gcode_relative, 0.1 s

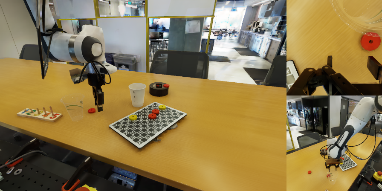R 471 60 43, -9 3 -100, 65 76 -4, 60. Camera -3 -370 399, 83 35 -44, 38 -92 -1

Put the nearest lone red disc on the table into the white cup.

G91 G1 X2.3 Y5.5 Z-0.4 A0.6 B0.6 C2.6 S60.0
